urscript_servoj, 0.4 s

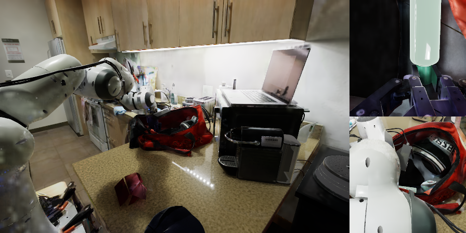R joints 25 62 6 -63 -18 122 -66, 678 327 22, 4 -17 -98, -97 -24 0, 23. Camera 93 -515 530, 63 70 -33, 74 -67 -2
servoj([0.4339, 1.0883, 0.0976, -1.1064, -0.3082, 2.1250, -1.1514])
rq_move(189)

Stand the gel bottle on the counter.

servoj([0.4408, 0.9819, 0.1092, -1.1472, -0.2977, 2.0539, -1.1543])
rq_move(255)
